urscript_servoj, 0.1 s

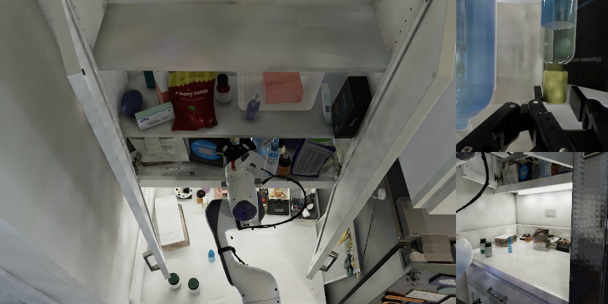R joints 28 3 -27 -73 -9 151 7, 727 15 709, 97 -5 -24, 5 100 -1, 35. Camera -41 146 1744, 56 -8 -83, -13 -99 1
servoj([0.4870, 0.0478, -0.4632, -1.2677, -0.1558, 2.6305, 0.1282])
rq_move(153)

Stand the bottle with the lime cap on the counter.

servoj([0.4856, 0.0548, -0.4654, -1.2629, -0.1634, 2.6391, 0.1387])
rq_move(155)
